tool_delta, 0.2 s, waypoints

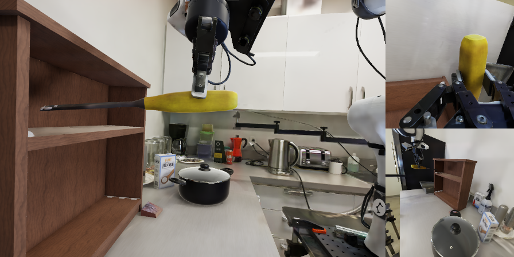R 6 -39 291, -7 96 -28, 1 -28 -96, 35. Camera 354, 0 4 100, 100 -5 0

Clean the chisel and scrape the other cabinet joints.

R485503504500501496466
